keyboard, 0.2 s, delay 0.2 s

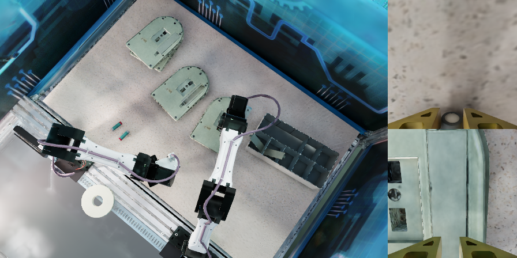R 142 1206 272, 10 98 18, 86 1 -51, 8. L -138 1265 114, 15 99 8, 41 1 -91, 13. Camera 1281, 0 98 22, 100 0 0

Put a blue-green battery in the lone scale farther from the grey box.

R> a2 r1 s5 i1 e3 z11 L> d7 r16 w11 q1 l1 x13
